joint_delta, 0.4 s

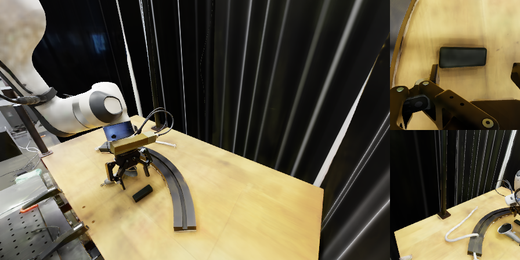R joints -11 16 6 -145 -48 146 -50, 405 -87 56, -12 -39 -91, -99 6 10, 88. Camera 243 -503 480, 67 57 -49, 64 -77 -3

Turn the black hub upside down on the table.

R641583478552324334774499
